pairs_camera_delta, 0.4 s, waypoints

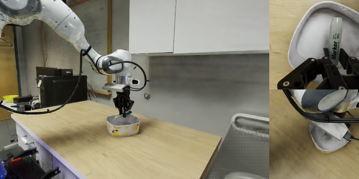R -65 139 829, -3 99 15, -80 -11 59, 21. Camera 361, 3 -99 -15

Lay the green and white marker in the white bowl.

position x=-1 y=+25 z=+7 rotation rx=+0.1 ry=-0.3 rz=+0.3 grip=-21
